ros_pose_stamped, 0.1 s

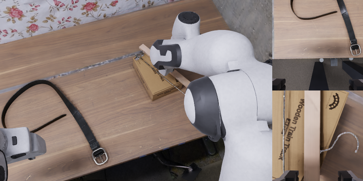R 584 -374 123, -1 0 -100, 44 -90 0, 48. L 331 242 321, 0 0 -100, -4 -100 0, 78. Camera 85 -28 1042, 43 -14 -89, -32 -95 0
right_pose: {position: {x: 0.5839, y: -0.3743, z: 0.1232}, orientation: {x: -0.974, y: -0.228, z: 0.003, w: 0.001}}
right_gripper: {position: 0.0479}
left_pose: {position: {x: 0.3307, y: 0.2424, z: 0.3207}, orientation: {x: -1.000, y: 0.021, z: 0.001, w: 0.001}}
left_gripper: {position: 0.0780}

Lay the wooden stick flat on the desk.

right_pose: {position: {x: 0.5807, y: -0.3682, z: 0.1231}, orientation: {x: -0.974, y: -0.229, z: 0.002, w: -0.002}}
